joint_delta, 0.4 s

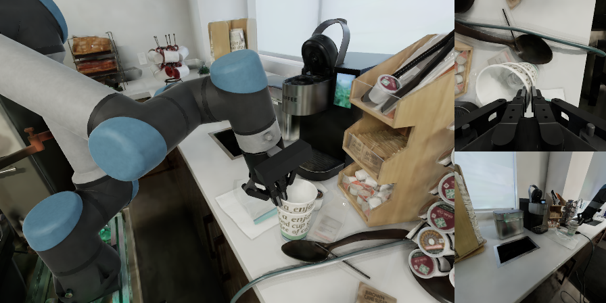R joints -225 -96 121 -125 -79 46, 449 -191 144, 26 2 -97, -97 0 -26, 7. Camera 221 -523 490, 31 81 -49, 91 -41 -11

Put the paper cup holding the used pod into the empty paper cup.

R500503504496500500499
